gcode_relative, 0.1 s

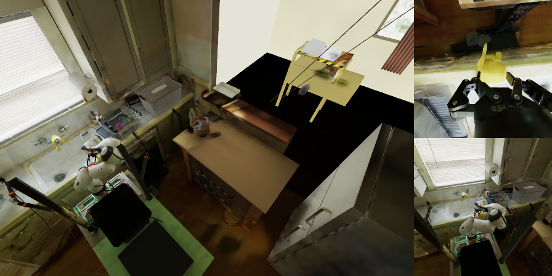R 315 -198 46, 0 -1 -100, 7 100 -1, 70. Camera -1226 -92 1649, 43 -48 -77, -74 -67 0

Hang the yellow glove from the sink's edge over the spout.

G91 G1 X0.5 Y0.2 Z0.5 A0.0 B0.0 C0.0 S69.8
